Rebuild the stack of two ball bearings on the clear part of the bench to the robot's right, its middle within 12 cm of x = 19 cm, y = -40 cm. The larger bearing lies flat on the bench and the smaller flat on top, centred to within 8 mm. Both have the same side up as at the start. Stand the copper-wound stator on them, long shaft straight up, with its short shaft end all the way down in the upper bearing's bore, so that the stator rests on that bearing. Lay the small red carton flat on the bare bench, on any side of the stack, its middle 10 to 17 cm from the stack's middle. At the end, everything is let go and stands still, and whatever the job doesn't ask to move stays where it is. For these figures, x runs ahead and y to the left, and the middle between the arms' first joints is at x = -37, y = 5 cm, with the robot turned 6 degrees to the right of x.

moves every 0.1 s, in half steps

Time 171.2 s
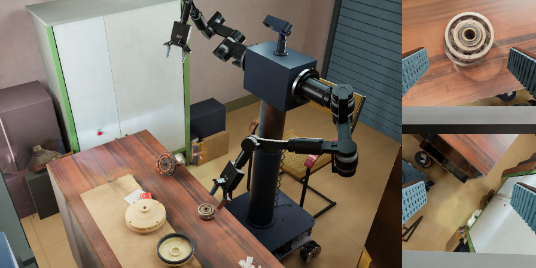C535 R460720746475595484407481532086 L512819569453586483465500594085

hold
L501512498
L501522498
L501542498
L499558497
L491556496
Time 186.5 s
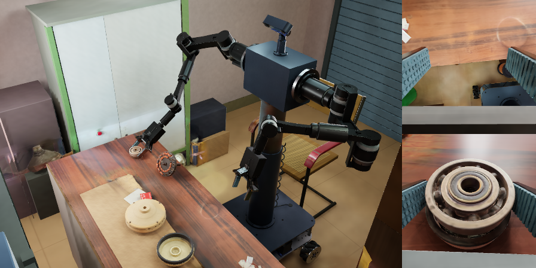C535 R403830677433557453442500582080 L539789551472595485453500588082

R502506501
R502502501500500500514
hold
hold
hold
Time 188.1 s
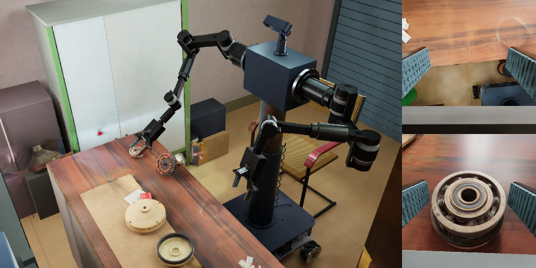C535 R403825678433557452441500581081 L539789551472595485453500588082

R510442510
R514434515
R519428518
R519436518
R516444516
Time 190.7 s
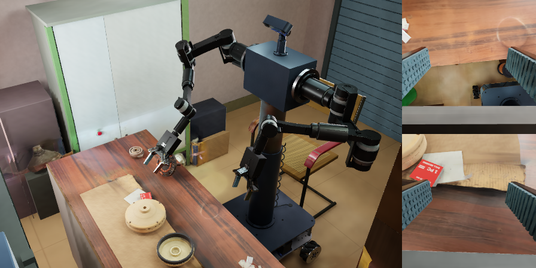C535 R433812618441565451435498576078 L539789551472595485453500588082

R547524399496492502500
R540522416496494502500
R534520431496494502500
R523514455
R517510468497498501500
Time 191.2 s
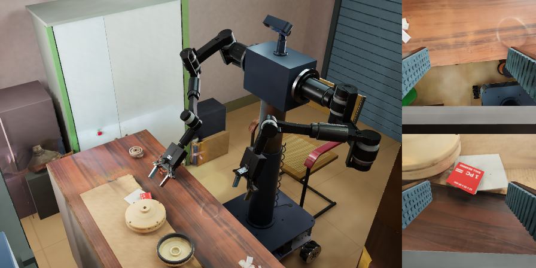C535 R441817601442562447432499573078 L539789551472595485453500588082

R507506486
R503502495
hold
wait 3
R497504498
R493508493499500502500
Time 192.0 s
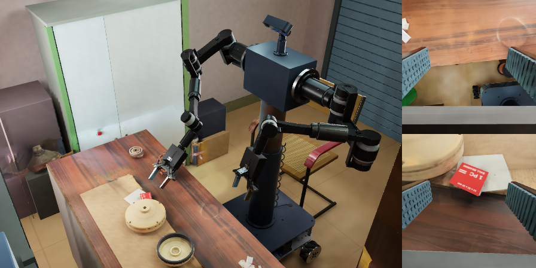C535 R441817599442561446432500573078 L539789551472595485453500588082

R486516485498498503500
R482524480
R477530477496500502500
R474532470495500504500
R477530473
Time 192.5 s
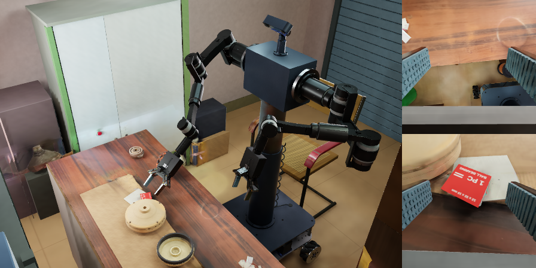C535 R434825594441558444431499573078 L539789551472595485453500588082

R482526476499498502500
R486518481
R491514484
R498508489
R500504493
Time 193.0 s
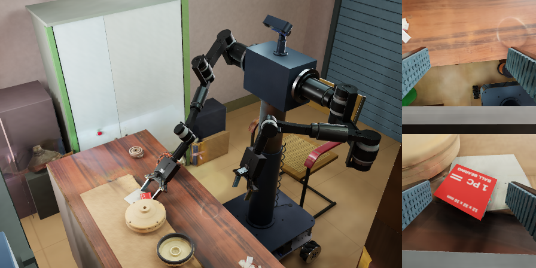C535 R431828590441557444431499572078 L539789551472595485453500588082

R501502496498500499472
R501500498498500499472
R500502500500500500479
hold
R500500500500500500506
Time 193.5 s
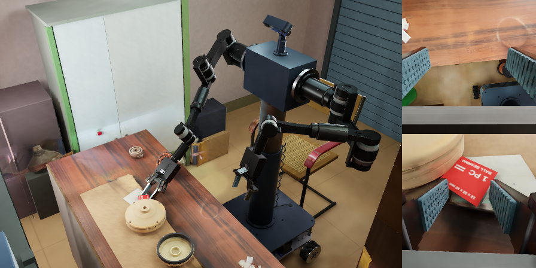C535 R432828589441557443430500572047 L539789551472595485453500588082

hold
hold
hold
hold
R497488505
R494476508501500503500
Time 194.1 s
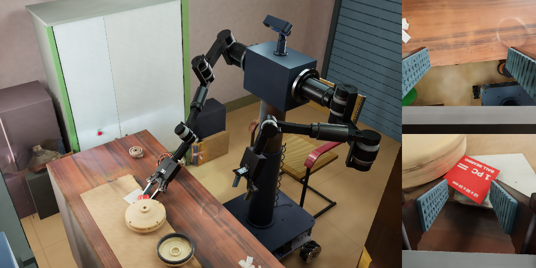C535 R432828589441557443430500571047 L539789551472595485453500588082

R494466515
R507460514
R505466513
R503476509
R499488504
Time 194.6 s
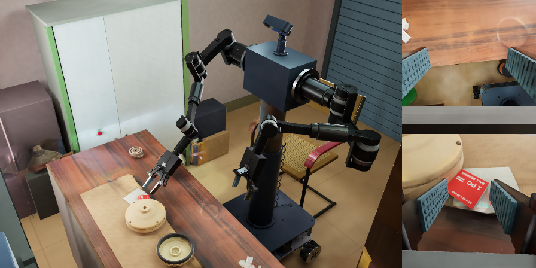C535 R433820592441557443430499572047 L539789551472595485453500588082

hold
hold
hold
R497500498500498500460
R492500494498496499460
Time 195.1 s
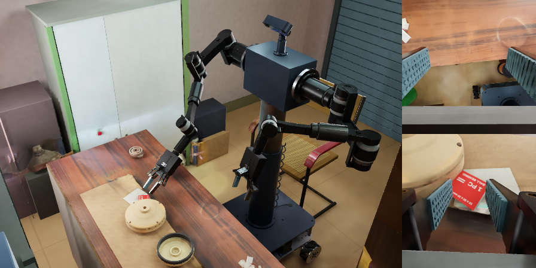C535 R433819591441557442429499571028 L539789551472595485453500588082

R486500488498490499470
R485498483500486500490
R489498478500486500507
R492500476498486499506
R498512484499490497505
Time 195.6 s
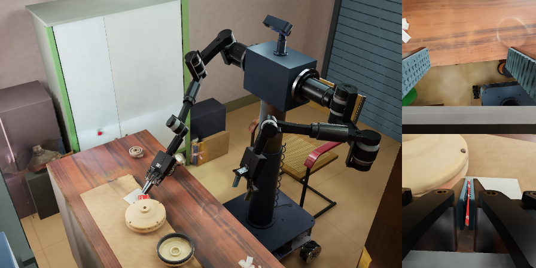C535 R429820588448557436422499562002 L539789551472595485453500588082

R501524496499496497505
R501524498
R502520497
R501514496
R502512497
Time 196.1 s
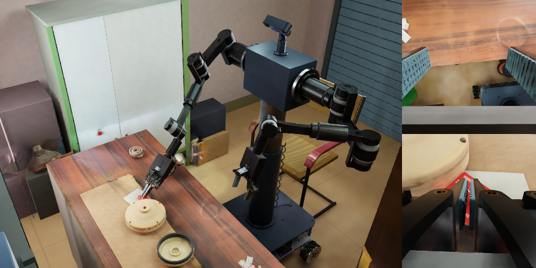C535 R429825587450557435421500561003 L539789551472595485453500588082

R502508497
R501504498
hold
hold
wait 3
R500502500
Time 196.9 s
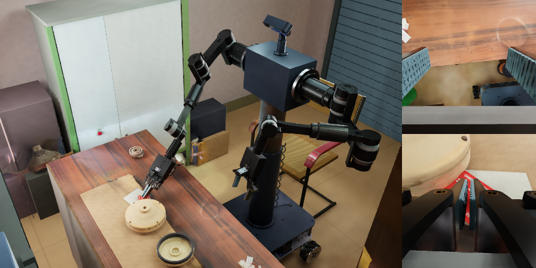C535 R429825586450557435421500561003 L539789551472595485453500588082

R497504505
R493506510
R493500510502502501500
R494496508
R498496511503500499500
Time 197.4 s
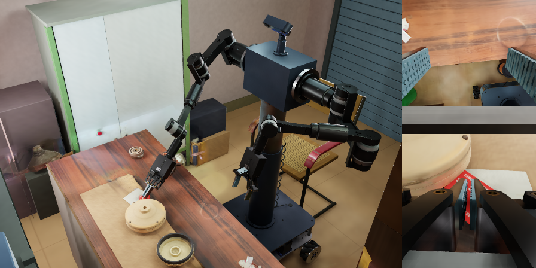C535 R429825587450557435421499561004 L539789551472595485453500588082

R499498512
R498500511501500498500
R498500506
R498500503
hold
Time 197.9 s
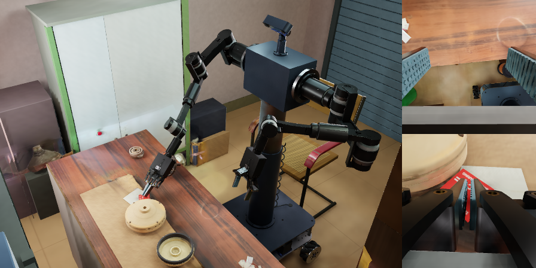C535 R429825589450558436421500561004 L539789551472595485453500588082

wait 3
R499500504501500498500
R500500507
R499500512503500499500
R502500516504500498500
R500500517
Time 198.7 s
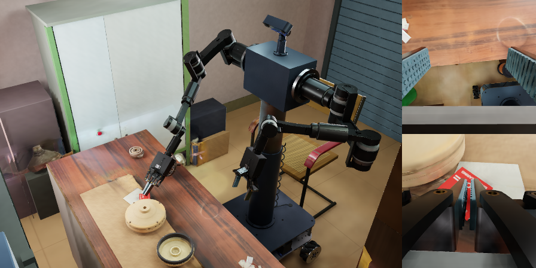C535 R429825592451560437421500561004 L539789551472595485453500588082

R498500518
R498500513503500499500
R499500509
R499496504
R501494503
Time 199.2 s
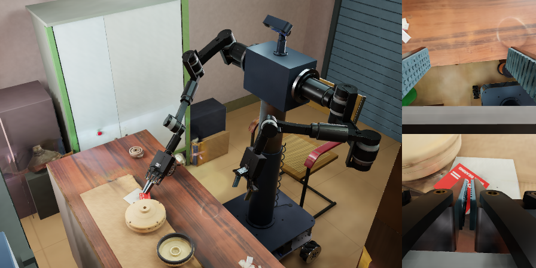C535 R429825594452562438421499561004 L539789551472595485453500588082

R499490502500500500540
R500486500500500500540
R501480503500500500540
R504476505500500500540
R503476509500500500539
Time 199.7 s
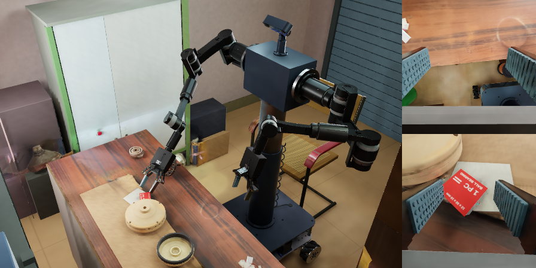C535 R430821595452562438421500561064 L539789551472595485453500588082

R505478511500500500528
R504484508500500500512
R503488507
R501494503
hold
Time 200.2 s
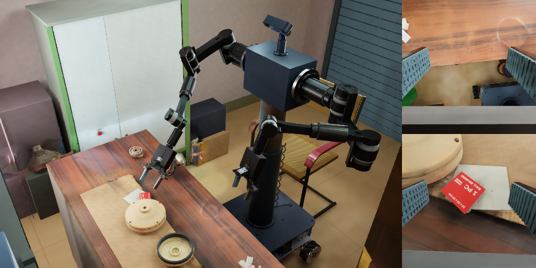C535 R431818597452562438421500561082 L539789551472595485453500588082

hold
hold
hold
R504504493500500500460
R508508488500500500460
R503508481497498501460
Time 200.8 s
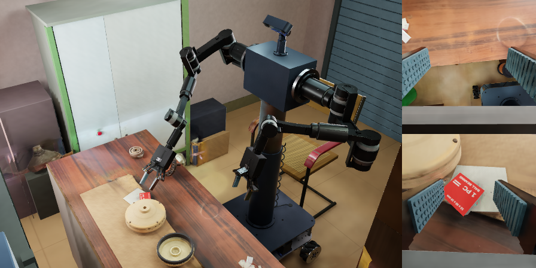C535 R431818596451562438421499561045 L539789551472595485453500588082

R498508474496498502460
R492510476496500502472
R496510471497500501486
R495512475
R499514477497500501505
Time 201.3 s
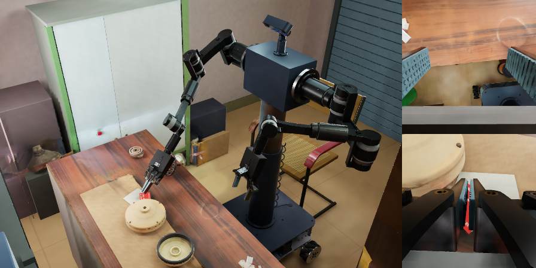C535 R428821590451559436421500561003 L539789551472595485453500588082

R498516484
R501518491
R501518496
R502516497
R501512498
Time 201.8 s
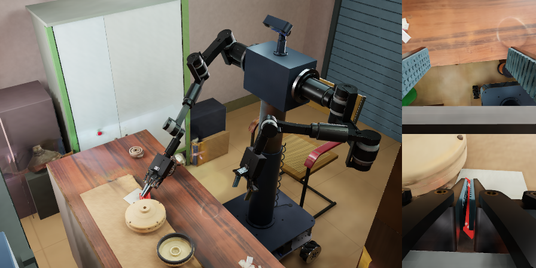C535 R428825588450559436421500561003 L539789551472595485453500588082

R501508498
R502508501
R502508501
R496502507
R492498512502502501500
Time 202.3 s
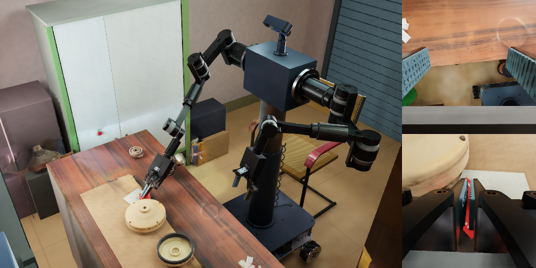C535 R428825587451558435420499560003 L539789551472595485453500588082

R494500515
R500502514504500498500
R498502518
R499502519
R499502516503502499500
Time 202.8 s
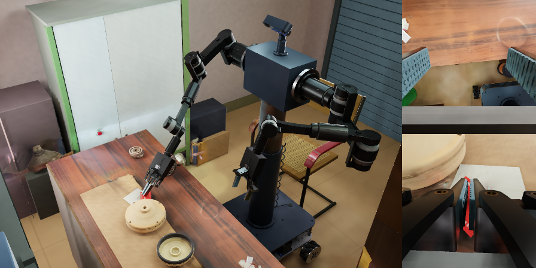C535 R429825590451560436420499561003 L539789551472595485453500588082

R499504512
R500500507
R499496504
R501490503501500498540
R501484503501500498540
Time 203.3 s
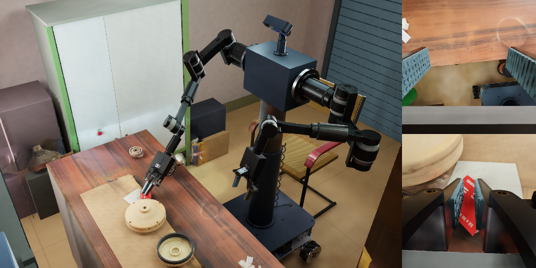C535 R429824592451561438421499561022 L539789551472595485453500588082

R503480507500500500540
R505478511500500500540
R505478513500500500540
R507478514500500500528
R505484513500500500513
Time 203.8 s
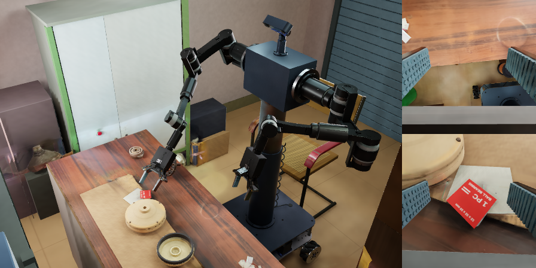C535 R431819595452561438421500561081 L539789551472595485453500588082

R503490509
R502496504
hold
hold
hold
R504510498
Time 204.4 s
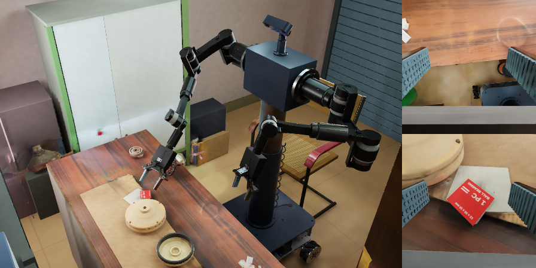C535 R431818596451561438421500561082 L539789551472595485453500588082

R509518494
R501526496
R500530493
R497534493
R497534491
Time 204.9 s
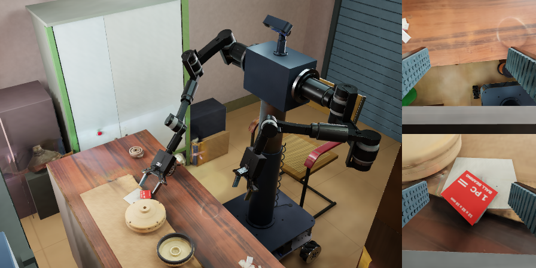C535 R430825595451561438421499562082 L539789551472595485453500588082

R496526488
R496520488
R495514487
R495512487
R498508489
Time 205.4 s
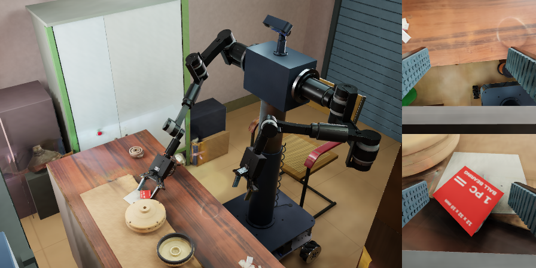C535 R428829592451561438421499561082 L539789551472595485453500588082

R500506493
R501504496500500500495
R501502498500500500495
R501500498500500500495
R500500500500500500491
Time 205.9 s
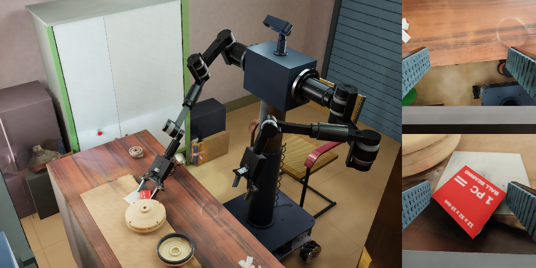C535 R428830591451561438421499561077 L539789551472595485453500588082

R500500500500500500491
R500500500498500499491
R502502501499502497491
R502502501501500498495
R500500500500500500495
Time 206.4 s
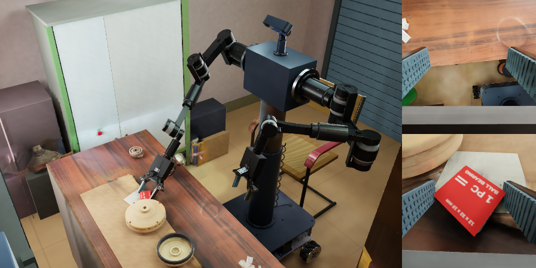C535 R428830591451561438421499561071 L539789551472595485453500588082

R495492504500502500495
R491484506501500503506
R496476509
R502470511
R504468512
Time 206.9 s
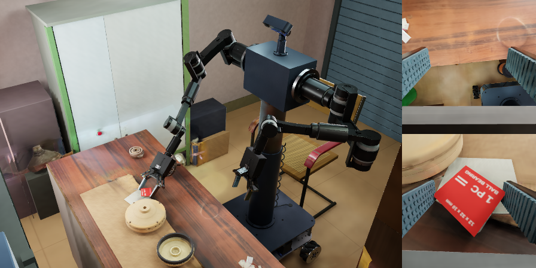C535 R429825592451561438421500562071 L539789551472595485453500588082

R504468512
R502478508
R501484506
R501492503
hold
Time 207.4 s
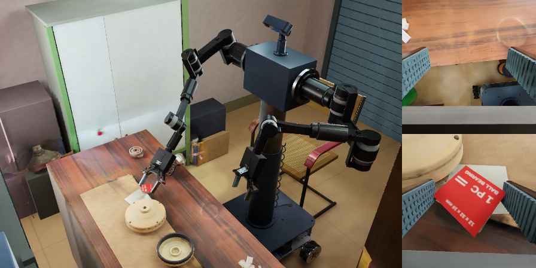C535 R430821594451561438421499562071 L539789551472595485453500588082

hold
hold
R494500505
R485500514
R476506532501502498500
R467512545499504497500
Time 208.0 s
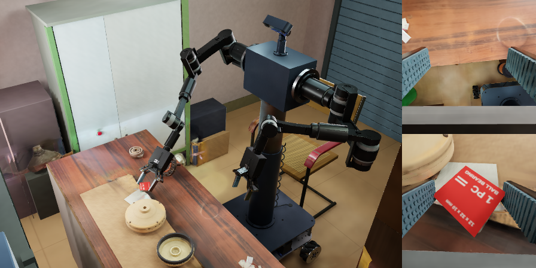C535 R427821597451561438421499562071 L539789551472595485453500588082

R450512560500506500500
R438508569500506500500
R435508574500506500500
R436506577500506500500
R436506577500506500500
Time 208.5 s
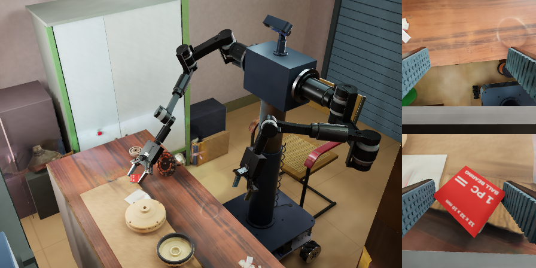C535 R410823616447561441425500566071 L539789551472595485453500588082

R436506577500508500500
R436506577502508501500
R438506577502508501500
R437506578500510500500
R438506577500510500500
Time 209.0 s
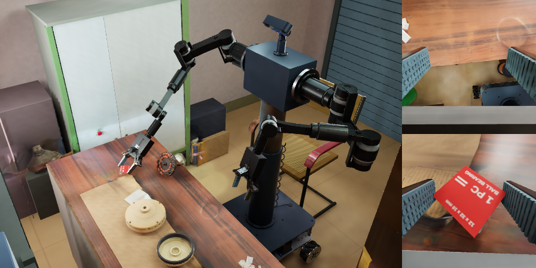C535 R394825636443561445431499572071 L539789551472595485453500588082

R443510573500510500500
R451514566500508500500
R465520544501506498500
R479524527
R491524513
